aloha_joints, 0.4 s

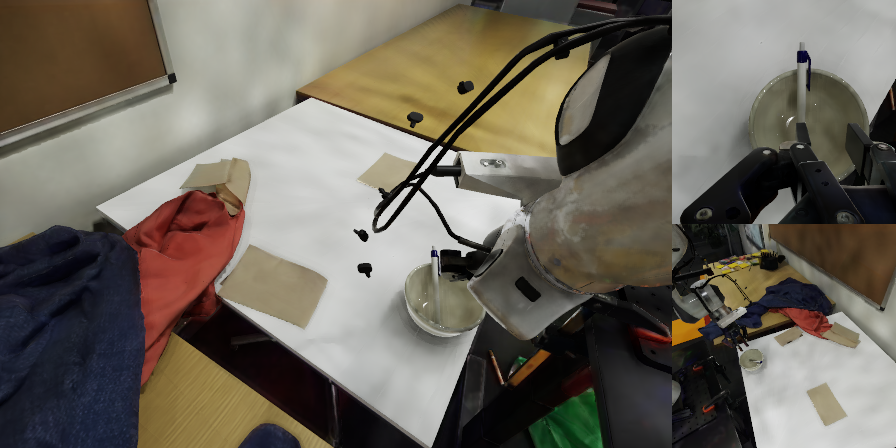R joints 19 23 5 -147 -71 146 -20, 358 93 144, 16 -48 -86, -94 -35 2, 33. Camera 453 450 508, 21 -70 -69, -93 -36 9
[0.331, 0.407, 0.094, -2.568, -1.233, 2.541, -0.346, 0.38]

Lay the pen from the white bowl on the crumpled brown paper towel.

[0.340, 0.438, 0.079, -2.551, -1.295, 2.558, -0.299, 0.38]
